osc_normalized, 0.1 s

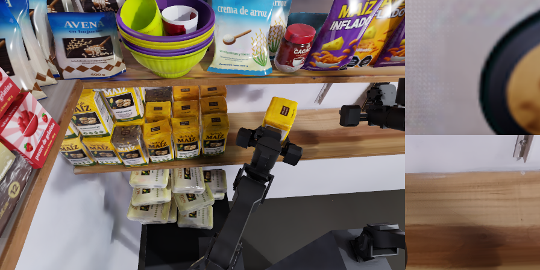R 352 -223 288, 78 2 -63, 1 -100 -1, 86. L 310 51 255, 87 -47 -14, -47 -88 0, 70. Camera -115 294 794, 62 -3 -79, -5 -100 0

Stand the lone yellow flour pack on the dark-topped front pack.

[0.000, 0.000, 0.000, 0.000, 0.000, 0.000, -1.00, -0.090, 0.053, -0.005, 0.000, -0.002, 0.007, 0.29]
